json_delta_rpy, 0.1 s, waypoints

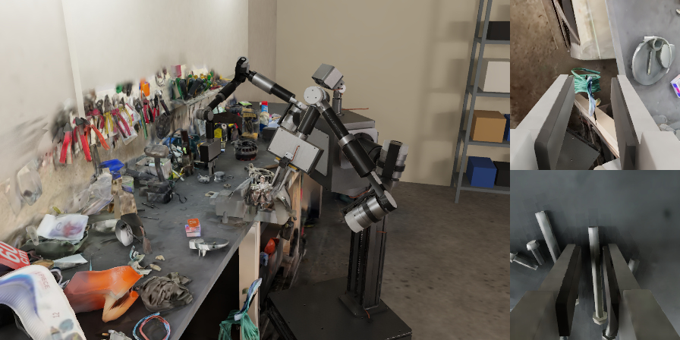R 430 -456 17, 0 0 -100, -65 -76 0, 11. L 444 428 286, 43 -7 -90, 60 -72 34, 18. Camera 948 1616 805, -32 -88 -34, -94 34 0

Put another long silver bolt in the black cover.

{"right": {"position": {"x": -0.5, "y": -0.5, "z": 5.1}, "rotation": {"roll": -0.4, "pitch": 0.4, "yaw": -0.5}, "grip": 0.13}, "left": {"position": {"x": -0.1, "y": -0.4, "z": -2.1}, "rotation": {"roll": -0.2, "pitch": 0.4, "yaw": 0.2}}}
